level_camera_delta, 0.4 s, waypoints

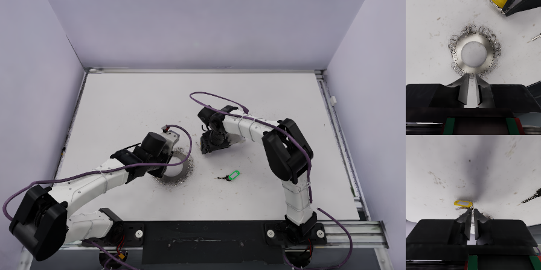R 9 913 483, -10 99 10, 31 13 -94, 4. L -145 873 390, 26 84 48, 88 1 -48, 15. Camera 946, 0 86 52, 100 0 0

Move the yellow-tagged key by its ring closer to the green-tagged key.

R501502496498500495496 L500500500500500500499
